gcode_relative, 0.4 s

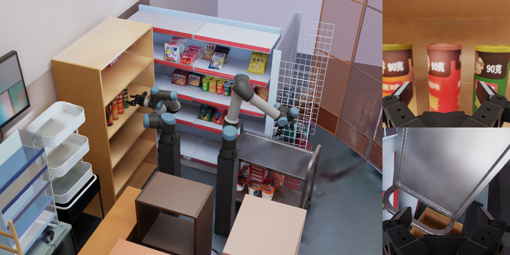R 312 -558 -298, 17 46 -87, -90 -28 -32, 85. L 107 671 -159, -2 100 0, 100 2 0, 82. Camera -2856 -1071 2003, 75 30 -59, 37 -93 0

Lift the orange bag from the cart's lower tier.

T1 G91 G1 X-63.4 Y-13.2 Z-75.4 A5.4 B-6.7 C-11.4 S84.9
T2 G91 G1 X0.0 Y0.0 Z0.0 A0.0 B0.0 C0.0 S82.3
